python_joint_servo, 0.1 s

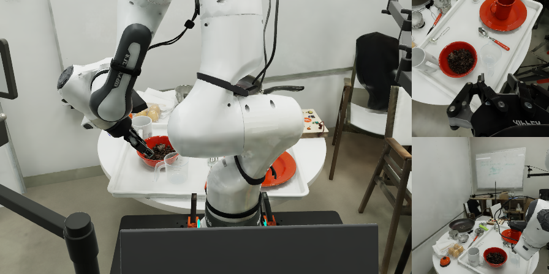R joints 8 21 36 -137 -60 124 -24, 375 228 167, 27 -51 -82, -89 -45 -2, 59. Camera -620 81 833, 85 -3 -53, -4 -100 0
arm.servo_j([0.144, 0.372, 0.632, -2.388, -1.043, 2.157, -0.412])
arm.gripper.move(0.059)

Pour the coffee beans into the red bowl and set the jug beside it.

finish()
